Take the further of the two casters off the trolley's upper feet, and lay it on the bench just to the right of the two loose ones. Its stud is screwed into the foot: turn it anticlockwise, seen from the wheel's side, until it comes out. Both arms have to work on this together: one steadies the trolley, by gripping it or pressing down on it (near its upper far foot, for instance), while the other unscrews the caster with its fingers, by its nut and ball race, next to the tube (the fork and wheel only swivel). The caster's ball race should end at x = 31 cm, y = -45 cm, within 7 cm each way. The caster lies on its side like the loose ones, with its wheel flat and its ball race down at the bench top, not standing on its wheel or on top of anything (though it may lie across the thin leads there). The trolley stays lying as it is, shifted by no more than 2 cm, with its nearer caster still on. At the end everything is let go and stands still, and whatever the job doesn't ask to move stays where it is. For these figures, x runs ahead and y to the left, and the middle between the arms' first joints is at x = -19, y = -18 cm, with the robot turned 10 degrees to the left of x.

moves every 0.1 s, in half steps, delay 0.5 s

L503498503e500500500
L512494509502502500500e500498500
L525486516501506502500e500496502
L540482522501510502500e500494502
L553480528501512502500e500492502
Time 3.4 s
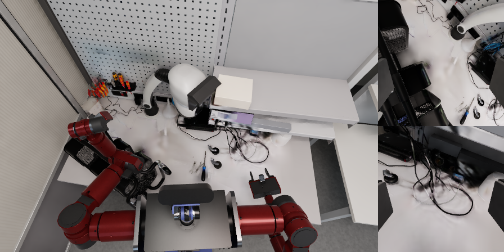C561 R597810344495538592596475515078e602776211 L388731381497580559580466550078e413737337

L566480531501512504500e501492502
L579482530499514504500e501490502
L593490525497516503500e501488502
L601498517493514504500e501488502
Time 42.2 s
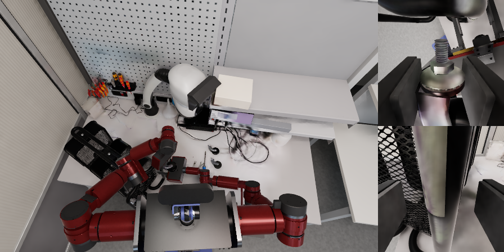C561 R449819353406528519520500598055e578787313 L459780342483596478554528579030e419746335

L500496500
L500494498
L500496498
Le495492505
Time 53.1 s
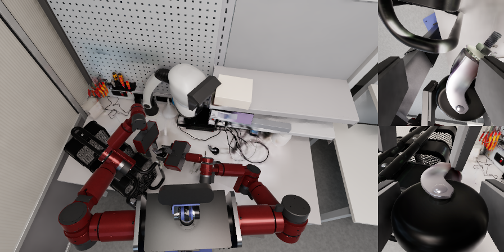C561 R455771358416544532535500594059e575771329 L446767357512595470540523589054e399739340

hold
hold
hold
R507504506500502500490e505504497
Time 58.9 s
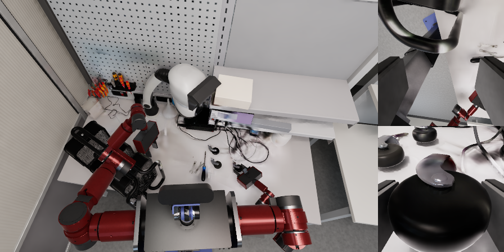C561 R581868370448545573581499558058e627796265 L446767358512595470540523589054e399739340

R500504500
R500504500
R500506500e484508496
R500504500e483508496
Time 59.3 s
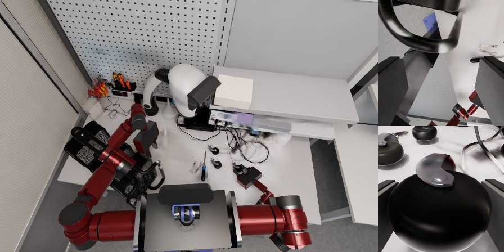C561 R581870370449545573582500558058e625797264 L446767358512595470540523589054e399739340

R501504502
R500506500
R500506500
R500504500
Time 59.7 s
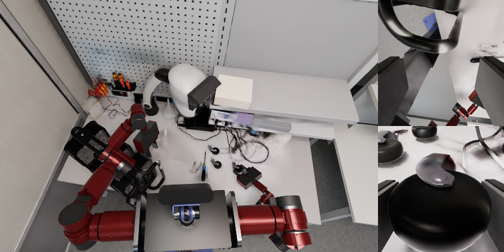C561 R581871370448546573581499558058e624797264 L446767358512595470540523589054e399739340

R500504500
R500504500
R500504500
hold
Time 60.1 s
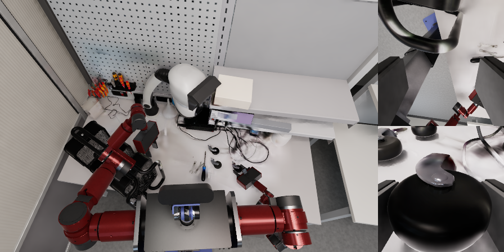C561 R581872370449545573582500558058e622798264 L446767358512595470540523589054e399739340

R500504500
R500506500
R500504500
R500504500e486506499
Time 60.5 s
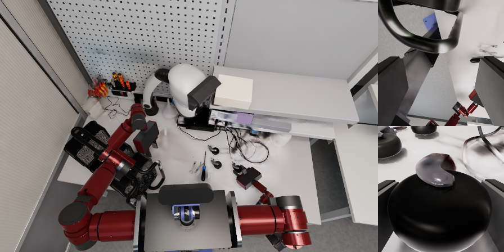C561 R581872370449545573582500558058e621798265 L446767358512595470540523589054e399739340

R500504500e484506500
R501504502
R500506502
R500500500
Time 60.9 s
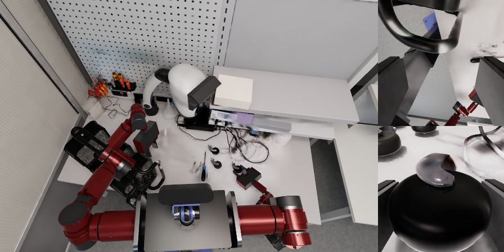C561 R581873370449545573582500558058e620799265 L446767358512595470540523589054e399739340

R500500500
hold
hold
hold
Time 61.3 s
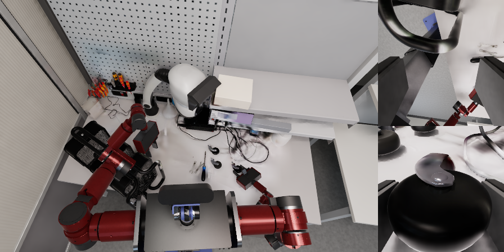C561 R581874370448545573582500558058e619800265 L446767358512595470540523589054e399739340

hold
R500500500500500500520
R500498500500500500520
R506494491500500500509
R513488483
R516486479
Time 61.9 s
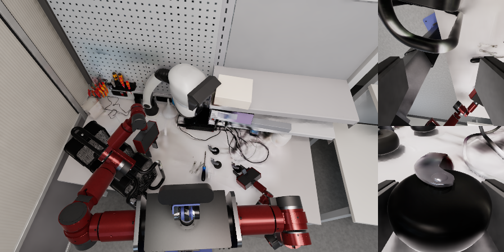C561 R581874370449545573582500558058e619800265 L446767358512595470540523589054e399739340

R516488479
R518472476
R522454470
R519442472
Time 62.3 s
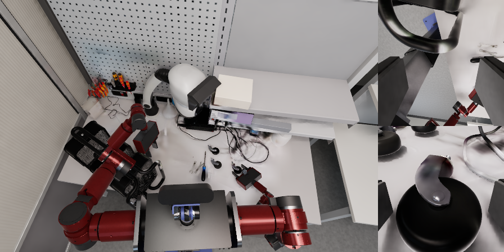C561 R582872368448545573581500558078e620799263 L446767358512595470540523589054e399739340

R516434477
R509460488
R503490495
hold
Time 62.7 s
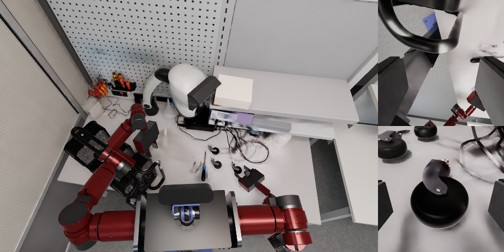C561 R586866364448545573582500558078e626795257 L446767358512595470540523589054e399739340

hold
hold
hold
hold
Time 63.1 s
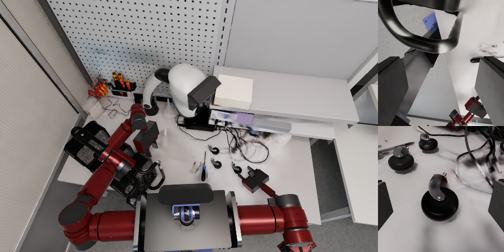C561 R588858361449545573582500558078e632791251 L446767358512595470540523589054e399739340

hold
hold
hold
hold
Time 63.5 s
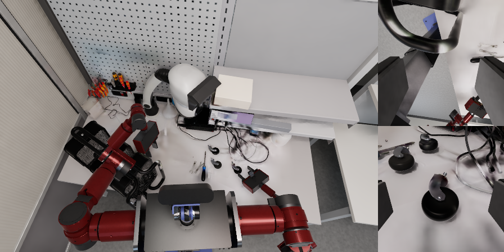C561 R588858361449545573582499558078e632791251 L446767358512595470540523589054e399739340

hold
hold
hold
hold
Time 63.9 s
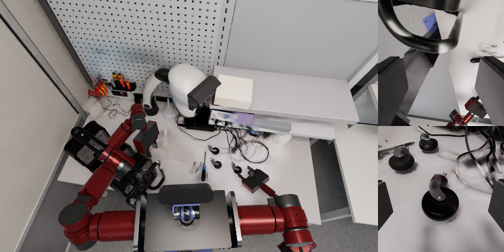C561 R588858361449545573582500558078e632791251 L446767358512595470540523589054e399739340

done
